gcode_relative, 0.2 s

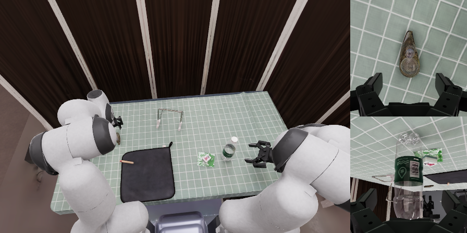R 338 -355 146, 38 78 -50, -90 44 1, 85. L 539 395 87, 1 1 -100, -37 93 1, 70. Camera -85 20 1101, 57 0 -82, -2 -100 -2

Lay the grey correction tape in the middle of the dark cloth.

T1 G91 G1 X0.0 Y0.0 Z0.0 A0.0 B0.0 C0.0 S84.5
T2 G91 G1 X0.9 Y0.6 Z-0.2 A0.0 B0.0 C0.0 S69.8
